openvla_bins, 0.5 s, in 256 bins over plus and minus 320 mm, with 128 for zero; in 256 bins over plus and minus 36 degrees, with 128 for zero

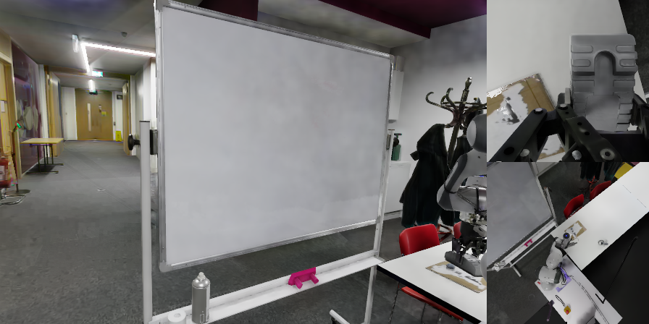R 887 395 1056, -4 99 14, -100 -3 -9, 56. Camera 659, 4 -99 -15

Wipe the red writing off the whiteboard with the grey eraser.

127 153 132 128 128 128 46
